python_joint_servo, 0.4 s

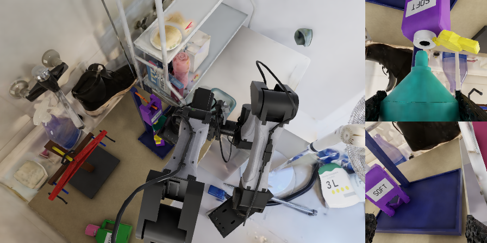R joints -44 137 31 63 -77 -11, 319 -229 150, 79 58 -17, 43 -74 -51, 81. L joints -50 113 80 -45 -41 104, 348 -86 261, 61 30 -74, -49 87 -5, 61. Camera 71 30 987, 32 -23 -92, -58 -81 0
right.servo_j([-0.771, 2.390, 0.542, 1.104, -1.340, -0.184])
right.gripper.move(0.081)
left.servo_j([-0.873, 1.977, 1.397, -0.778, -0.722, 1.811])
left.gripper.move(0.061)

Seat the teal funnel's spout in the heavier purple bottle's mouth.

right.servo_j([-0.775, 2.394, 0.523, 1.063, -1.358, -0.170])
left.servo_j([-0.841, 2.026, 1.422, -0.755, -0.762, 1.854])
left.gripper.move(0.021)
